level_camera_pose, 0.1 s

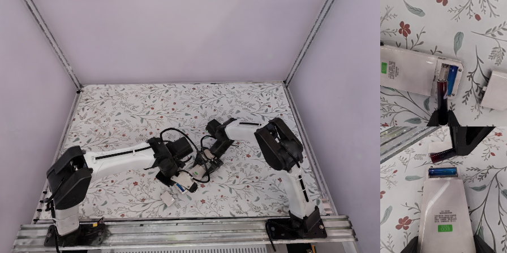R 47 869 352, -62 56 -55, -66 -1 75, 54. L -49 828 299, 19 98 -3, -59 9 -81, 9. Camera 889, 1 83 55, 100 -1 0
R512717338438556445434499575054 L488707325519598497441509419009

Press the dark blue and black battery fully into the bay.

R512717338438556445434499575014 L486710326499600504426502433000
